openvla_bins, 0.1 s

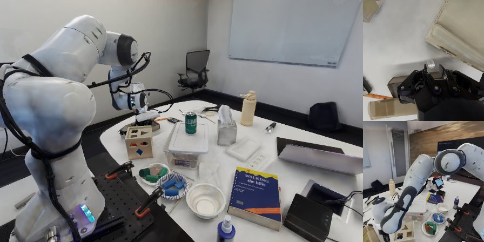R -253 87 1173, 2 89 45, -81 28 -51, 44. Camera 646, -2 -89 -45

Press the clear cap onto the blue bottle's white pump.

129 135 132 128 128 128 127
